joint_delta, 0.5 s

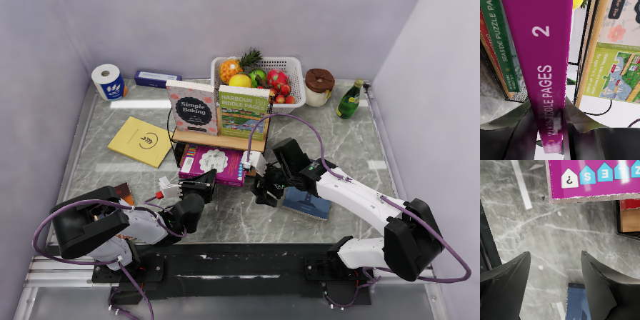R joints 37 74 47 -28 -26 -29, 205 -78 117, 14 66 -74, 97 -25 -4, 59. L joints -61 86 15 53 -51 -103, 258 70 126, 97 -13 -20, 20 -2 98, 24. Camera -185 2 969, 51 -2 -86, -1 -100 2

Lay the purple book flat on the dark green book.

R500500500500500500501 L604667569647613555476
